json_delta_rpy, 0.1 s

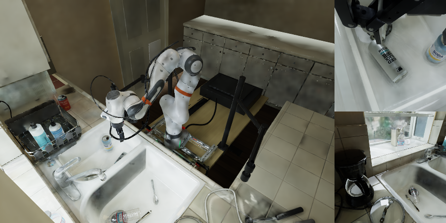R 327 -168 64, 1 -9 -100, -37 -92 8, 88. Camera 741 616 1001, -56 -51 -66, -67 74 0

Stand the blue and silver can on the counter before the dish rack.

{"arm": {"position": {"x": 1.4, "y": -11.6, "z": -7.7}, "rotation": {"roll": -0.3, "pitch": -0.5, "yaw": -3.9}}}
